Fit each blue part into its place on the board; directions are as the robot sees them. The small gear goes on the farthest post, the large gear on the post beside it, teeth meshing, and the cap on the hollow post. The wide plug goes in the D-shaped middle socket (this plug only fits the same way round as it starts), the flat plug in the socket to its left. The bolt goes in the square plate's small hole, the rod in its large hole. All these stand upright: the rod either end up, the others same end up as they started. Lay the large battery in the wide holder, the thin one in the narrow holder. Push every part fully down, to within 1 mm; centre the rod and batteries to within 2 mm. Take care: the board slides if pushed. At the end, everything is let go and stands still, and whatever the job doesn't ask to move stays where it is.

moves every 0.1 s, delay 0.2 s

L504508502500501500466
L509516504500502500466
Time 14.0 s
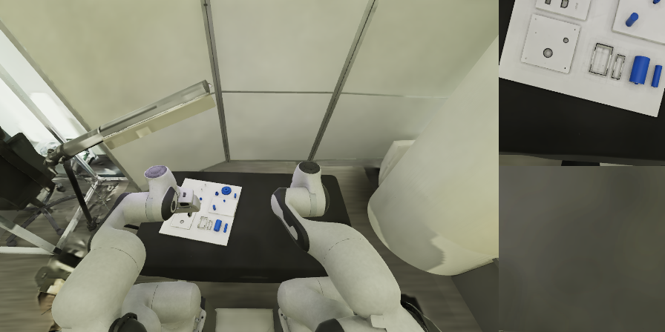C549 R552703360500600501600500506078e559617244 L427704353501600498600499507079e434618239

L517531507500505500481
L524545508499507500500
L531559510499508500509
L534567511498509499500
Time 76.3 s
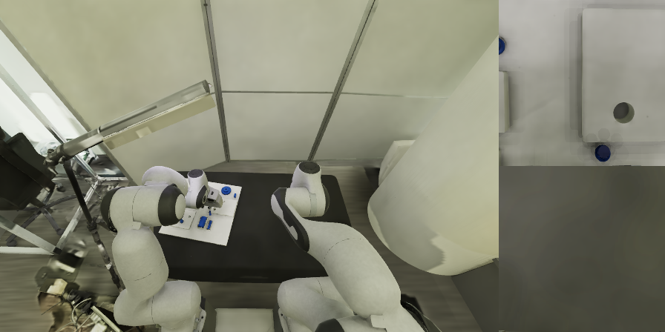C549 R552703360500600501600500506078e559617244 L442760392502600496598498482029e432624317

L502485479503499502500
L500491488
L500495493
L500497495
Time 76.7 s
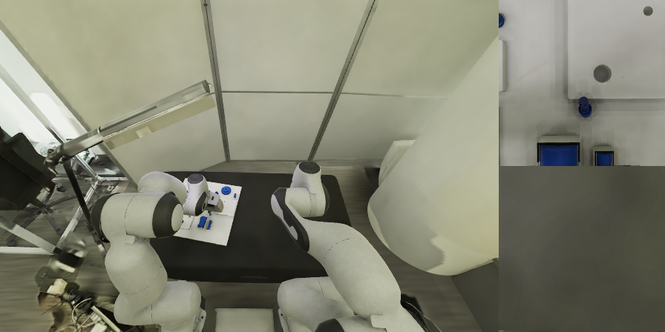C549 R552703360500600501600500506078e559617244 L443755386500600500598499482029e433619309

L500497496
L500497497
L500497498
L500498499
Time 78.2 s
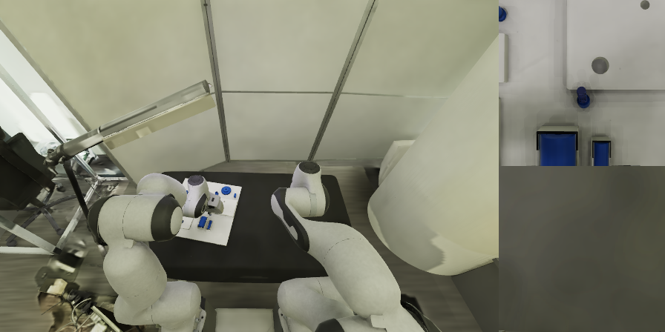C549 R552703360500600501600500506078e559617244 L444754384499600500598501483029e434618307

L498499500
L498499500
L498499500
hold
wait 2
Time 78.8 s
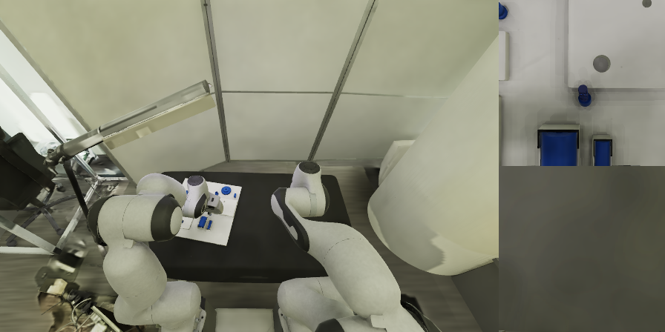C549 R552703360500600501600500506078e559617244 L443754384500600500599500483029e433618307

hold
hold
hold
hold
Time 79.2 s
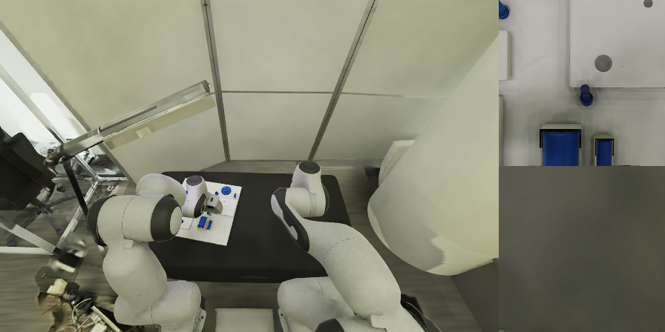C549 R552703360500600501600500506078e559617244 L443754383500600500599500483029e433618306

hold
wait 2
L501509504505500499500
L503518508510500498500
L504530513517500497500
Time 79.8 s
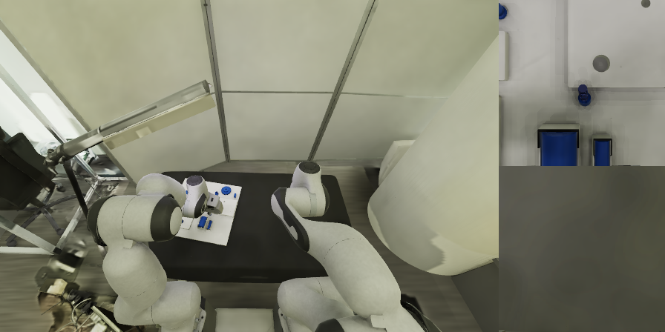C549 R552703360500600501600500506078e559617244 L443754384500600500598500483029e433618307

L505539515519500496500
L504537512515500497500
L505537511510500498500
L506533511506500499500
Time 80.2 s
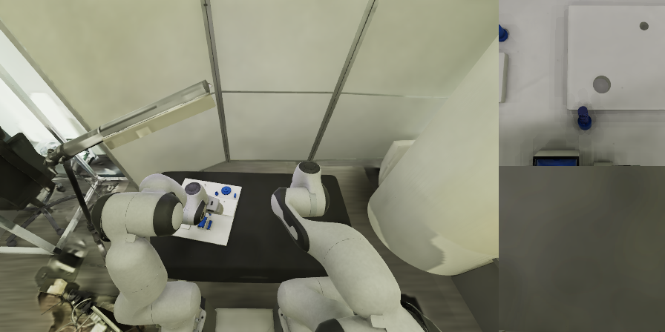C549 R552703360500600501600500506078e559617244 L443760387504598518598499482029e433621312

L506529512505500500500
L506526513504500500500
L506522514
L505520513
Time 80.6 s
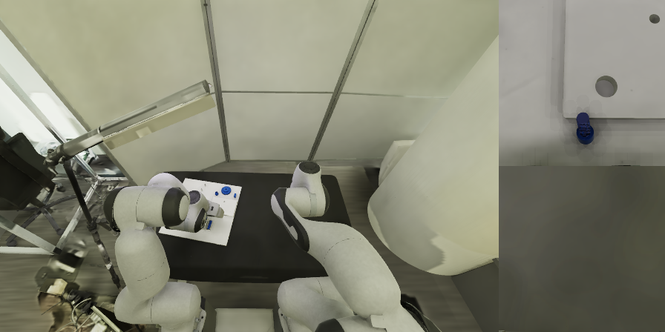C549 R552703360500600501600500506078e559617244 L444767387505597523598499482029e434626320

L504519513
L504519512
L504519512
L504519511
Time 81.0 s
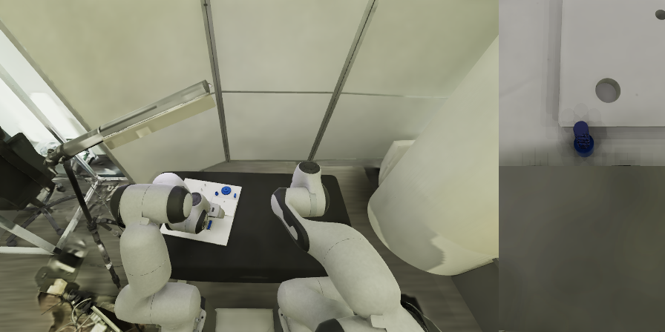C549 R552703360500600501600500506078e559617244 L444770389505597524598499482029e435629323

L504517510
L504515510
L504512509
L504510509
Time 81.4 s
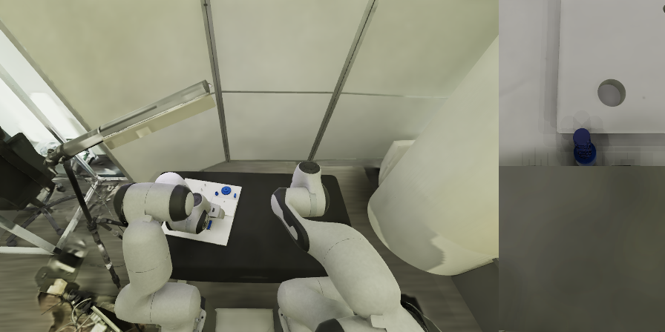C549 R552703360500600501600500506078e559617244 L444772389505597524598499482029e435630326

L503509508
L503509508
L503509506
L503507504
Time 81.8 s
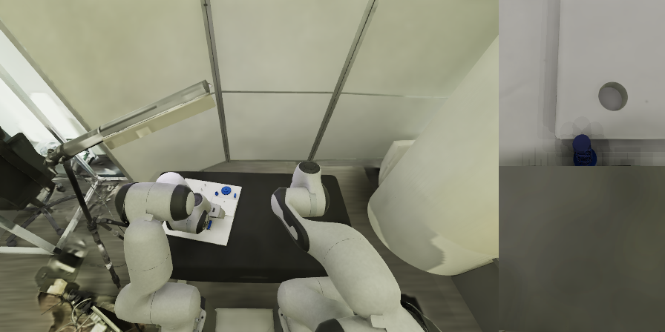C549 R552703360500600501600500506078e559617244 L445773390505597524598500482029e436631327

L501505502
L500501501
hold
hold
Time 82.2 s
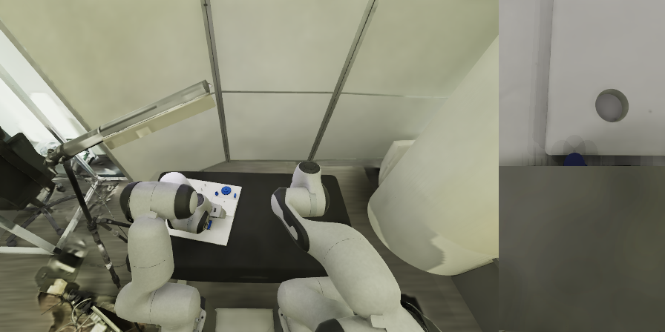C549 R552703360500600501600500506078e559617244 L445775391505597525598500482029e437633329

hold
hold
hold
L500499499500500500471
L500499499500500500471
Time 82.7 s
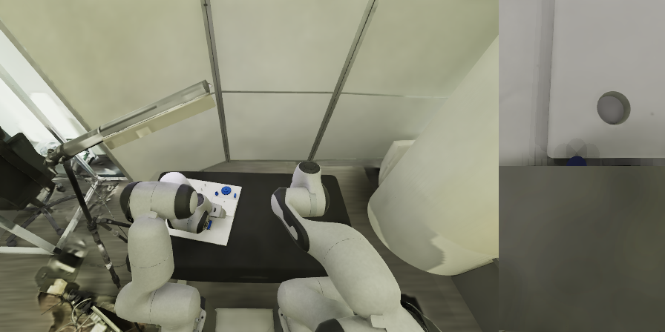C549 R552703360500600501600500506078e559617244 L445775392504597525598500482029e437633329

L500499499500500500486
L500499499500500500488
L500499499500500500488
L500499499500500500488
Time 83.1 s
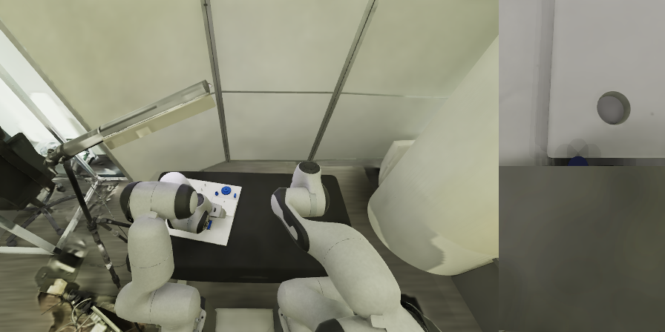C549 R552703360500600501600500506078e559617244 L445775392505597525598500482012e436632328

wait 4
L499489497
L499478494
L500472495493500501490
L501469494486500502490
L503472499480500504490
L505476506477500505490
L507484512476500505490
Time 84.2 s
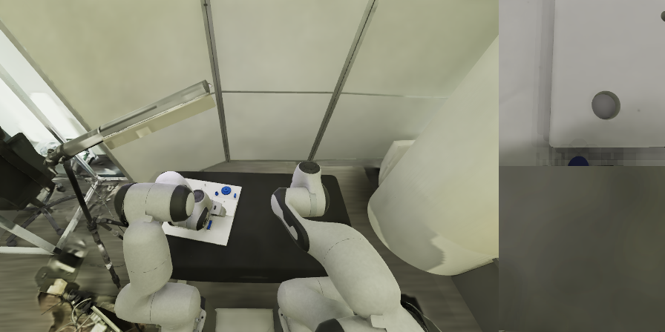C549 R552703360500600501600500506078e559617244 L446769390503599515598500482012e435629324

L510491516475500504490
L511497517474499504490
L512501519473498503490
L513505520473498503490
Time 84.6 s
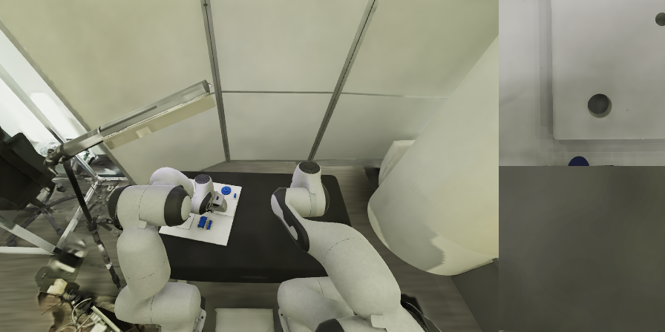C549 R552703360500600501600500506078e559617244 L447764393496600492598502481012e435627321

L515507522472498503490
L517508522472498502490
L519508523472498502490
L520508523472498502490
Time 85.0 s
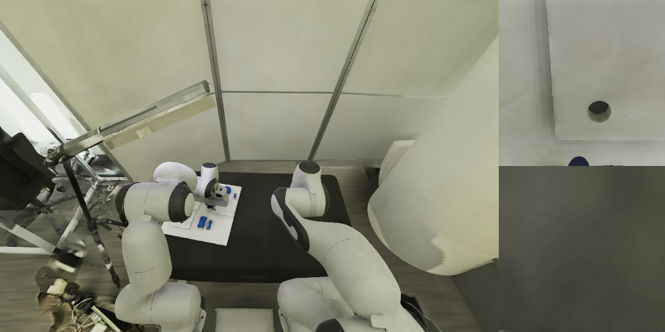C549 R552703360500600501600500506078e559617244 L447762396491594466598503481012e436633328

L520508524472498502490
L520509524472498502490
L520510524472498502490
L518515521479498501490
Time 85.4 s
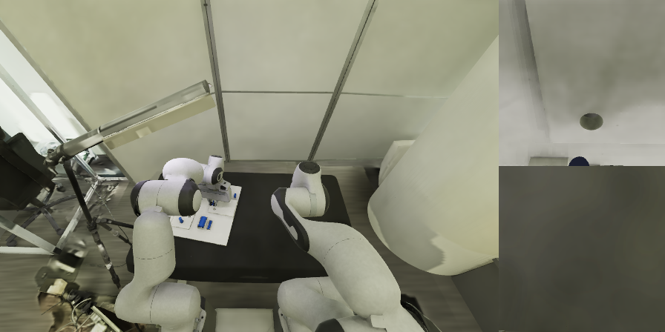C549 R552703360500600501600500506078e559617244 L450762401487581443598503481012e438644338

L516518518486498499490
L514519514492498498490
L512515510495497498490
L510509508496497498490
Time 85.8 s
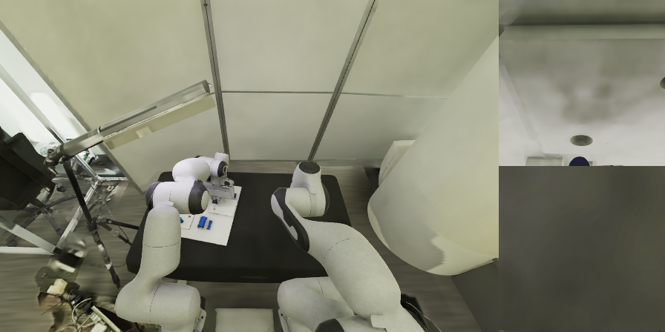C549 R552703360500600501600500506078e559617244 L452766405485571431598502480012e440657346

L509505506497498498490
L509503504497498497490
L509503502497498497490
L508504501497498497490
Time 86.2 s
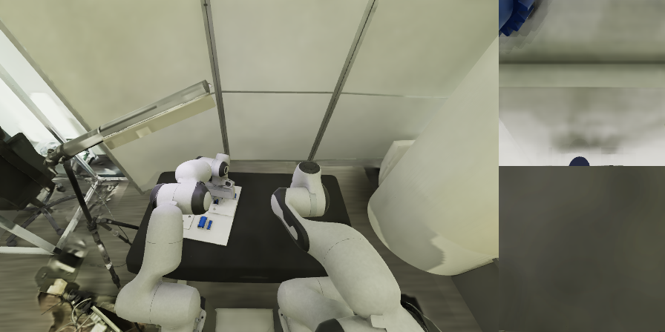C549 R552703360500600501600500506078e559617244 L453769406485571431598502481012e441662348

L508505501497498498490
L508506501497498498490
L508505501497498498490
L508503501498498497490
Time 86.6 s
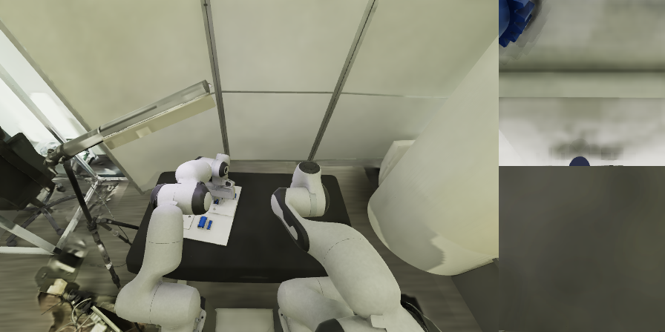C549 R552703360500600501600500506078e559617244 L453770406485570431598502481012e441663348

L508501501498498497490
L508500501498498497490
L507500501498499498490
L504501501
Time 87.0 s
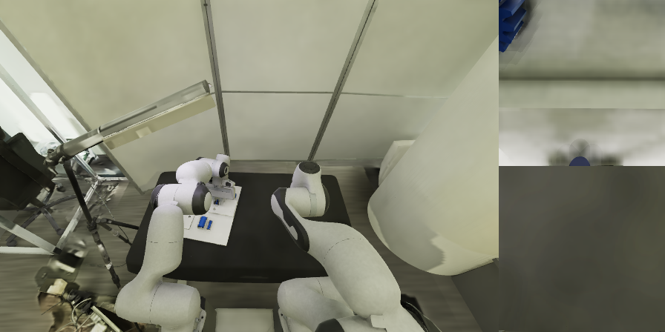C549 R552703360500600501600500506078e559617244 L454770406486570430598501482012e441664348

L502502501
hold
hold
hold
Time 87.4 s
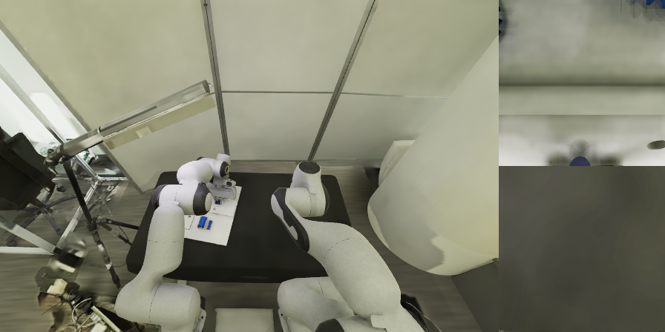C549 R552703360500600501600500506078e559617244 L455771407487569429598500483012e441665349

hold
hold
L499500500500500499514
L499500500500500500505
L499499500500500500516
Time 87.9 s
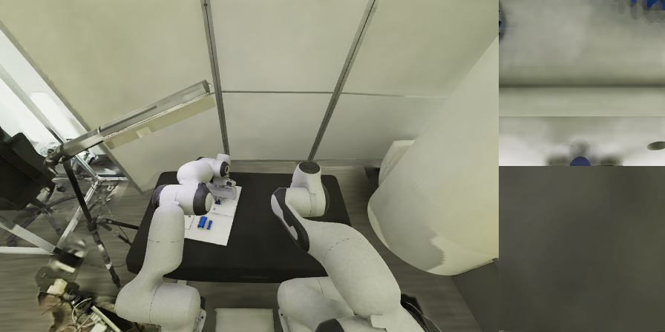C549 R552703360500600501600500506078e559617244 L455771407488569429598500483012e441665349

L499499500500500500508
L500493501503500499508
L501486502505500499500
L501483502512500498500
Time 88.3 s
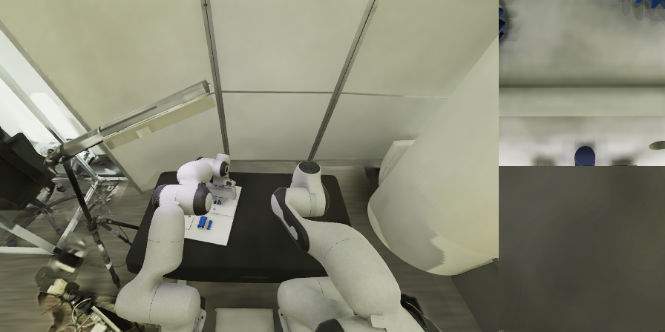C549 R552703360500600501600500506078e559617244 L455771407488569429599500483026e441664349

L500481500518500497500
L499479494522500496500
L497478486524500495500
L495478480524500495500
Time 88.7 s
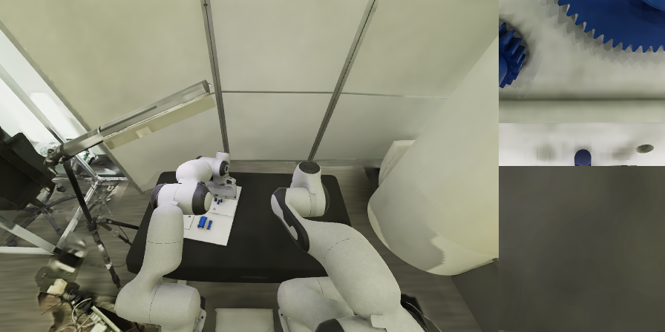C549 R552703360500600501600500506078e559617244 L456769412490579439598500482026e441659346

L494479475524500495500
L494481472524500495500
L494483470524500495500
L495484469524500495500
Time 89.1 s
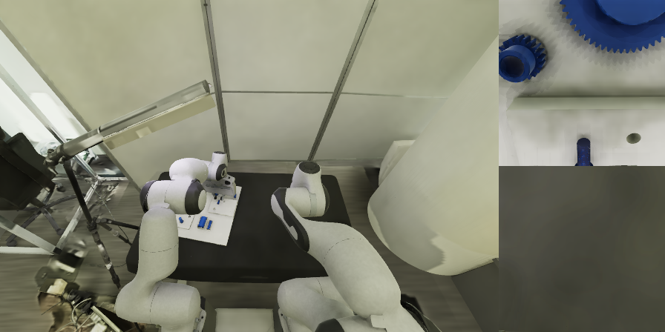C549 R552703360500600501600500506078e559617244 L456766412493592460598500482026e439646339

L495484469525500495500
L496484470525500495500
L496484470525500496500
L497486472517500497500
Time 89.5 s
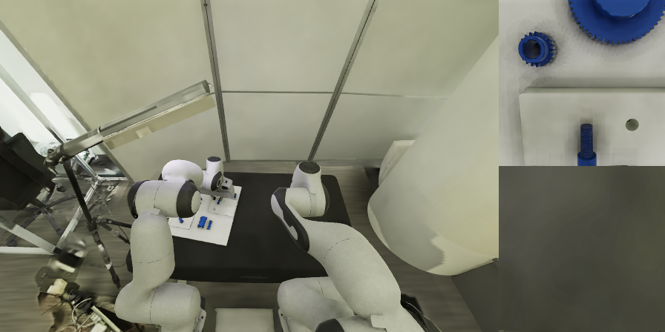C549 R552703360500600501600500506078e559617244 L455764410498599484598499483026e438635331

L497488475510500499500
L498490480505500500500
L499491485503500500500
L500493487
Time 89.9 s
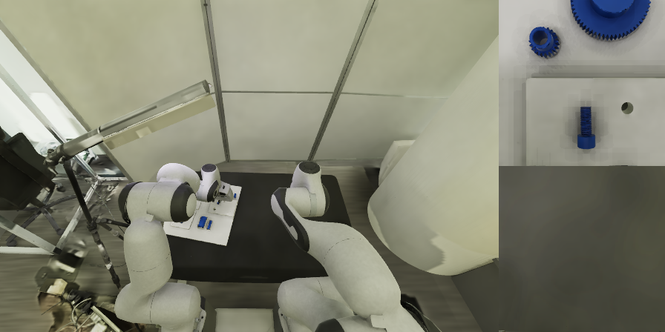C549 R552703360500600501600500506078e559617244 L454762406501600497598499483026e437630325

L500494487
L500495488
L501496490
L501497494
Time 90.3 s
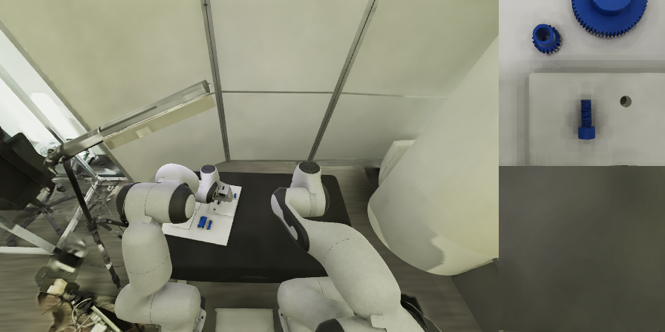C549 R552703360500600501600500506078e559617244 L454761404501600499598499483026e437629324

L501499497
hold
L500502502
L500502502
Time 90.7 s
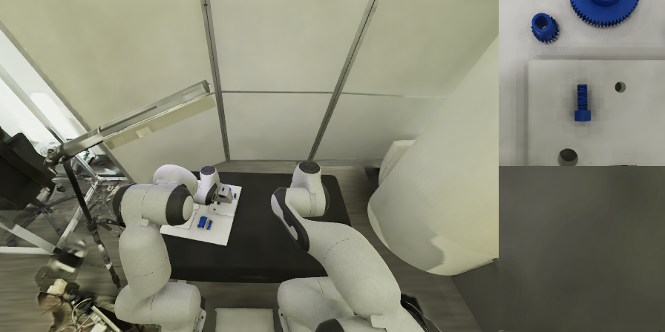C549 R552703360500600501600500506078e559617244 L454760402501600500598499483026e436627322

L500502503
L500502502
L500502502
L501502502
L501502502
L501502502
L501502502
L501502502
L501502503
L501502503
L501501503
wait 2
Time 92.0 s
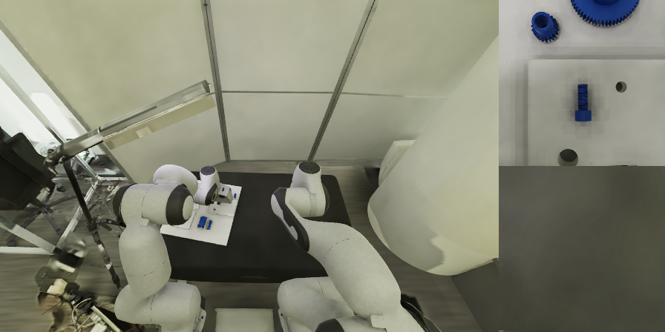C549 R552703360500600501600500506078e559617244 L454760402501600499598499483026e436628322

hold
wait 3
L501502502508501499500
L501505506516501497500
L501508506522500496500
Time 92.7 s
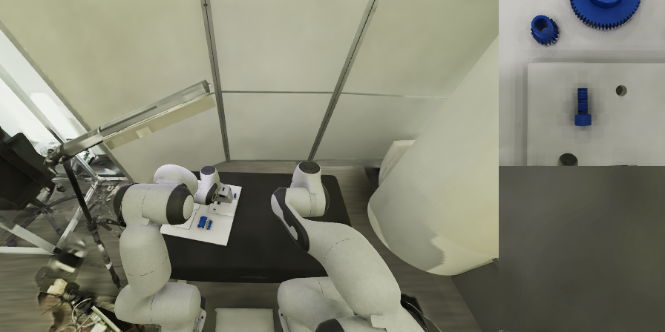C549 R552703360500600501600500506078e559617244 L454760404501600501598499482026e436628323

L500510503524499496500
L499511501524499496500
L500510501525499495500
L500510502525499495500
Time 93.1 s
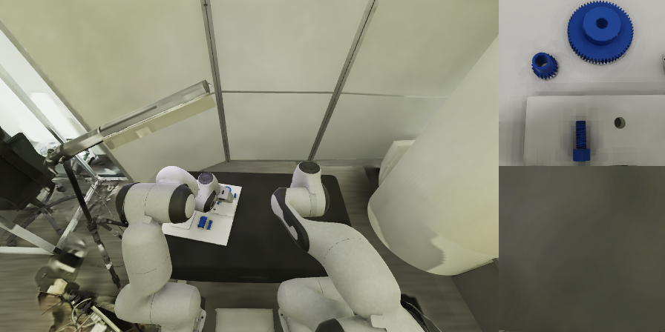C549 R552703360500600501600500506078e559617244 L455762408505597525598500481026e438630325

L499510502526499495500
L498512501519499497500
L497512501513498498500
L496511502508498499500
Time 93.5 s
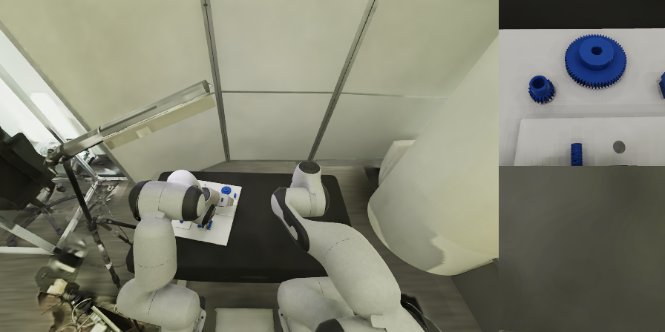C549 R552703360500600501600500506078e559617244 L457765409511587549598499480026e443636330

L495507503506497500500
L494505505504497501500
L495505505503497501500
L495505505502498501500
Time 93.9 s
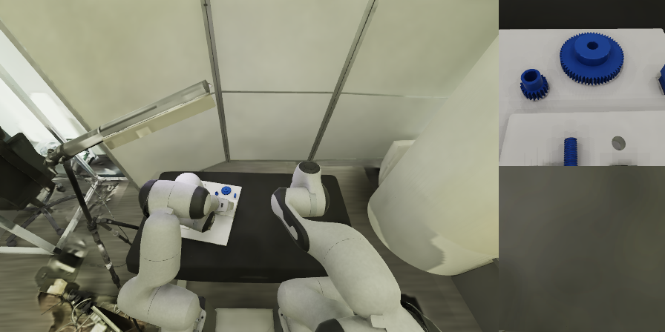C549 R552703360500600501600500506078e559617244 L457769409512584553598498480026e445641334

L495505504502498501500
L495503504502497501500
L495501503502497501500
L495500503502497501500
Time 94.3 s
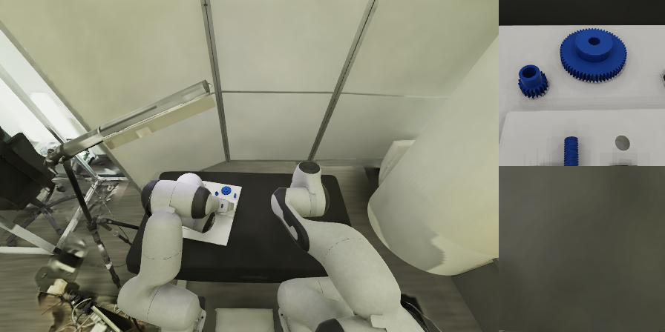C549 R552703360500600501600500506078e559617244 L457771409512584553598499480026e446642336

L495500503502498501500
L495500503502498501500
L495500503501498501500
L496500503
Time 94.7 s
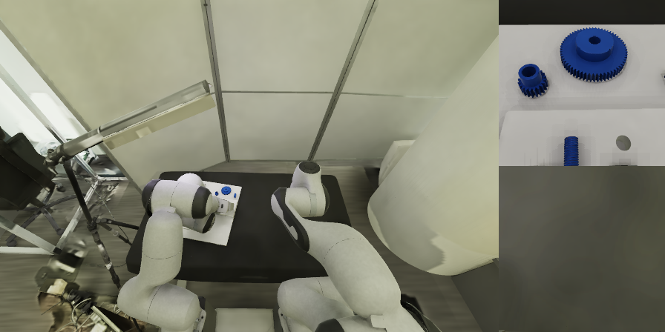C549 R552703360500600501600500506078e559617244 L457771409512583554598498480026e446643336

L497500502
L498500501
hold
hold
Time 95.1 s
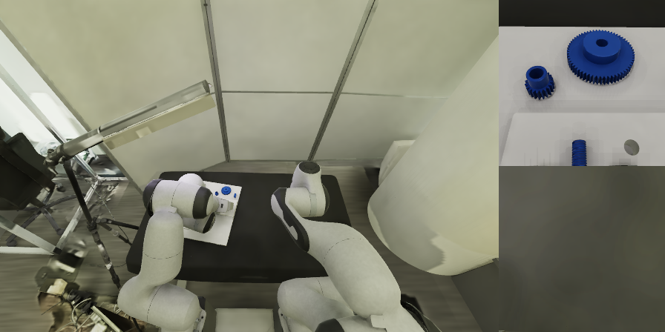C549 R552703360500600501600500506078e559617244 L456771410511583555598499482026e447643336

hold
hold
L499499500500500501474
L500499500500500500474
L500499500500500500486
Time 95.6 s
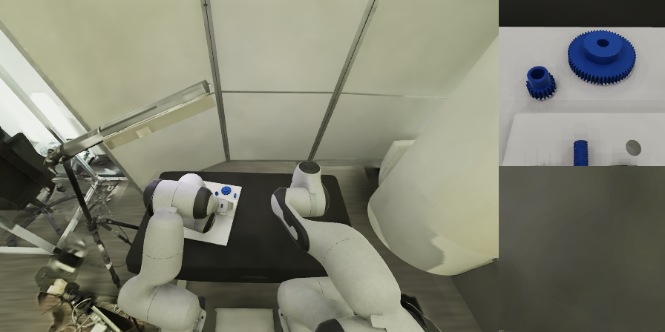C549 R552703360500600501600500506078e559617244 L456771410510583555598500482014e447643336

L501500499500500500489
L501500499500500500489
L501500499500500500489
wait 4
L499489500
L499478500
L496473497492500501490
L493469494484500503490
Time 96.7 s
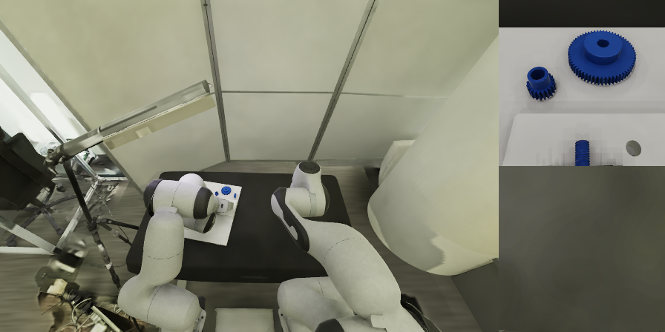C549 R552703360500600501600500506078e559617244 L456770410510583555598500482012e446641335

L486471489477501504490
L481473486475501504490
L476478485474501504490
L473485485474500504490
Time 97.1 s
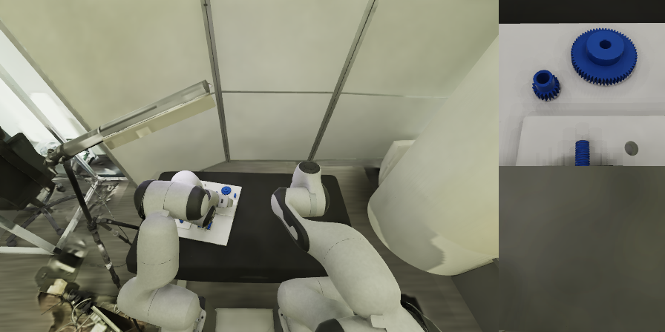C549 R552703360500600501600500506078e559617244 L454766409507592539598500482012e441635330

L474490485474501504490
L475493486474502505490
L476494487474502505490
L477494488474502504490
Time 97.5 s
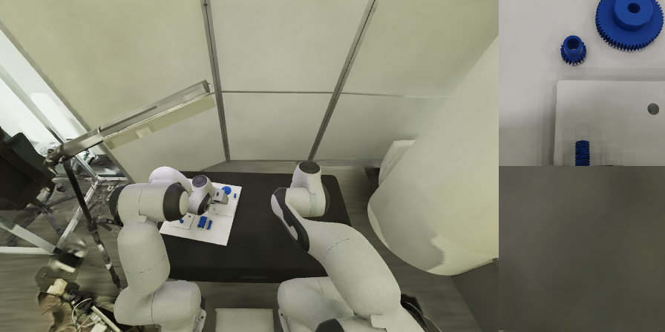C549 R552703360500600501600500506078e559617244 L447764404504599513599499483012e431629324

L477493489474502504490
L477493490474502504490
L476495491474501504490
L476497492474501503490
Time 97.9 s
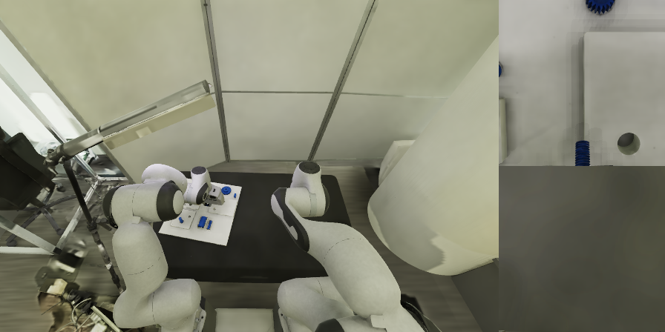C549 R552703360500600501600500506078e559617244 L440763399499599486598499482012e428629324

L475500493473500503490
L473501493473500503490
L472501494473500504490
L471501495473500504490
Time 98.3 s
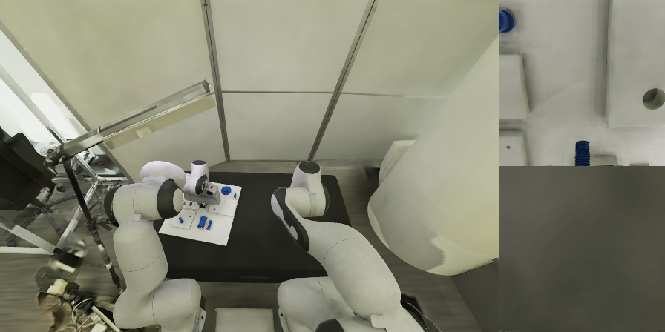C549 R552703360500600501600500506078e559617244 L435762395495592461598497481012e427633328

L471501496473500505490
L470500496473500505490
L469500497473501506490
L469500497473502507490
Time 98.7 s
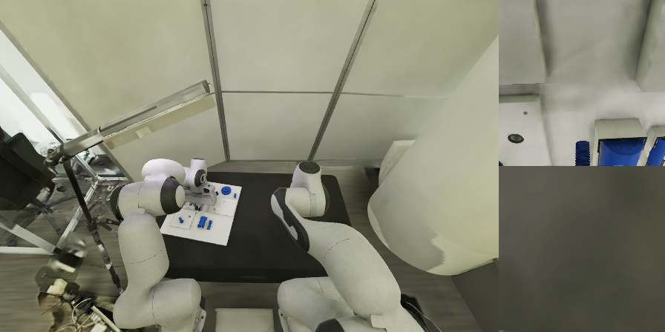C549 R552703360500600501600500506078e559617244 L429762391494578438598494483012e425640334

L467502497475502507490
L465504497477503507490
L468512499485503506490
L473519501491502505490
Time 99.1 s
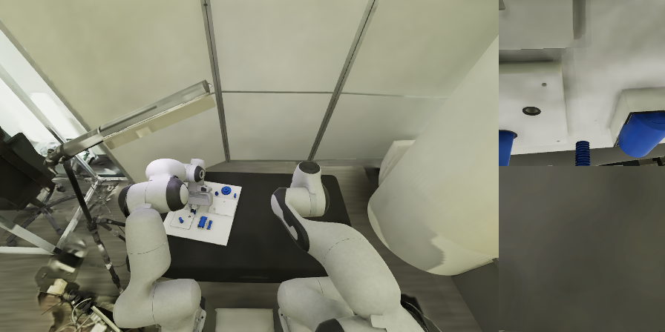C549 R552703360500600501600500506078e559617244 L423762387492560420598492484012e424649341

L479514503495502504490
L483506504497502504490
L485498505498503504490
L486493505499503504490
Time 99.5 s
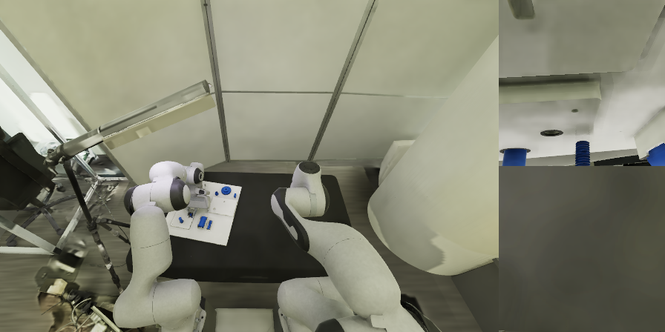C549 R552703360500600501600500506078e559617244 L420768386492554416599491485012e423656345

L486493505499503504490
L486493503499503504490
L489495503499502503490
L493497502
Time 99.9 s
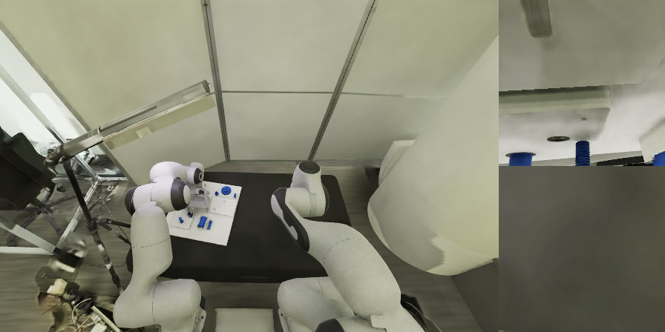C549 R552703360500600501600500506078e559617244 L418767387490553416598493484012e423657345

L496499500
hold
hold
hold
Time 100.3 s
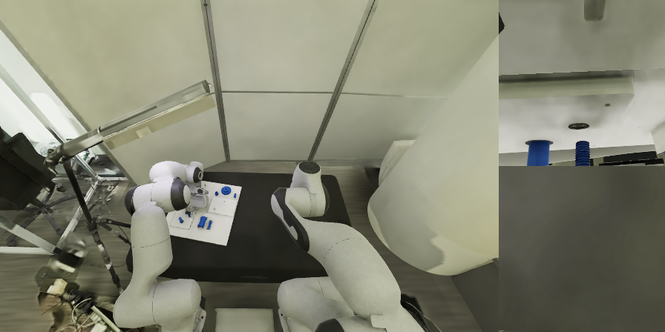C549 R552703360500600501600500506078e559617244 L416766387488553416598495483012e423657345

hold
hold
hold
hold
